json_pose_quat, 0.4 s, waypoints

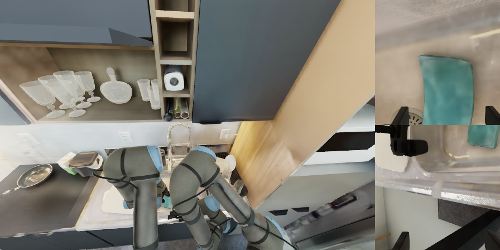R 268 45 232, 1 70 -71, -1 -71 -70, 88. L 462 109 64, -1 -17 -98, 21 96 -17, 88. Camera 27 9 1157, 79 -8 -61, -8 -100 3
{"right": {"position": [0.268, 0.045, 0.232], "rotation": [0.381, -0.924, 0.009, -0.003], "gripper": 0.088}, "left": {"position": [0.462, 0.109, 0.064], "rotation": [0.005, 0.105, 0.991, -0.087], "gripper": 0.088}}

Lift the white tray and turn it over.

{"right": {"rotation": [0.381, -0.924, 0.012, -0.005]}, "left": {"position": [0.444, 0.127, 0.192], "rotation": [0.006, 0.104, 0.991, -0.089]}}
